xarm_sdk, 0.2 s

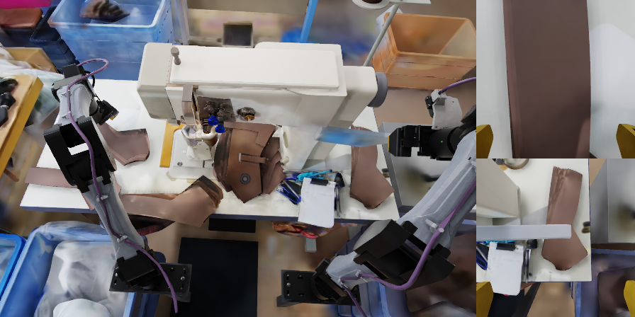R 276 -390 311, 49 1 -87, 2 -100 -1, 93. L 449 481 58, 18 19 -97, 82 -58 4, 85. Camera -94 7 864, 49 1 -87, 5 -100 2
right.set_servo_cartesian([276.2, -390.1, 311.4, -179.7, -29.1, 0.7])
right.set_gripper_position(850)
left.set_servo_cartesian([448.7, 481.3, 58.1, 177.8, -15.0, 55.3])
left.set_gripper_position(780)

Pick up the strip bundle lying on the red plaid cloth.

right.set_servo_cartesian([276.1, -390.1, 311.5, -179.6, -29.1, 0.7])
left.set_servo_cartesian([390.6, 500.7, 94.5, 177.1, -7.5, 64.6])
left.set_gripper_position(772)
